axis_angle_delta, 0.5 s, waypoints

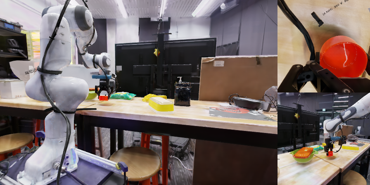R 471 152 41, -15 -4 -99, -32 95 1, 74. Camera -391 -571 232, 89 44 -13, 44 -90 1

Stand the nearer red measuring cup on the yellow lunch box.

position: 4.5 -20.7 5.5; rotation: -0.06 0.04 1.00 9.8; gripper: 3.4
